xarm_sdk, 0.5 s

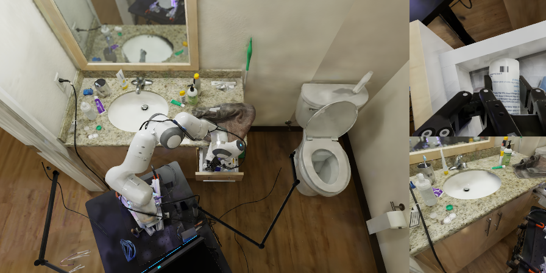R 454 42 -101, -50 20 -84, 65 73 -21, 35. Camera 160 -505 1518, 21 41 -89, 89 -45 0
arm.set_servo_cartesian([453.6, 42.4, -100.9, -165.9, -29.4, 131.5])
arm.set_gripper_position(336)

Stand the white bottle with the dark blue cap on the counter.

arm.set_servo_cartesian([453.8, 46.2, -37.2, -175.6, -28.0, 136.3])
arm.set_gripper_position(0)
